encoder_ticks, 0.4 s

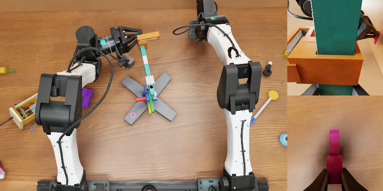R joints 5 147 126 -41 7 13, 610 -211 44, 50 -7 -87, -13 -99 0, 17. L joints -6 127 74 53 64 94, 502 41 192, 34 -94 0, 5 1 -100, 30. Camera 21 36 913, 34 -1 -94, -2 -100 0
2110,3724,3480,1581,2124,2199,17,1977,3493,2886,2649,2771,3119,30

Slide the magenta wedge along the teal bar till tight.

2110,3724,3480,1581,2124,2199,0,1960,3562,3000,2586,2875,3114,0
